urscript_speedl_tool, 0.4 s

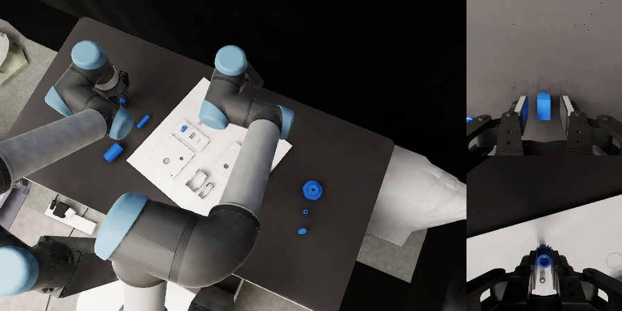R -3 1059 430, 0 100 1, 57 0 -82, 14. L -366 1098 464, 0 100 0, 40 0 92, 32. Camera 1130, 0 97 24, 100 0 0

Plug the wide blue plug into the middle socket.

speedl(in_tool([0.001, 0.001, 0.000, 0.00, 0.00, 0.00]), a=5) # right
rq_move(254) # right
speedl(in_tool([0.000, 0.000, -0.001, 0.00, 0.00, 0.00]), a=5) # left
rq_move(157) # left
